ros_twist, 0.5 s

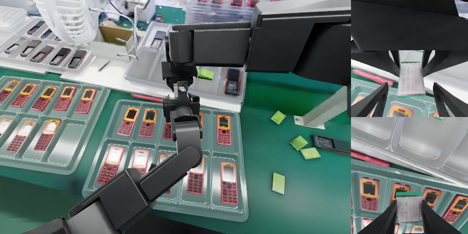R 572 13 116, 0 0 -100, 10 -99 0, 34. L 543 11 103, 94 9 -34, 10 -100 0, 66. Base. Camera 217 26 529, 50 0 -86, 0 -100 0

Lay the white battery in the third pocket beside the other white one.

right_twist: {linear: {x: 0.000, y: 0.000, z: 0.000}, angular: {x: 0.00, y: 0.00, z: 0.00}}
right_gripper: {position: 0.000}
left_twist: {linear: {x: 0.006, y: 0.002, z: 0.005}, angular: {x: 0.00, y: -0.01, z: 0.00}}
left_gripper: {position: 0.065}
cmd_vel: {linear: {x: 0.000, y: 0.000}, angular: {z: 0.000}}
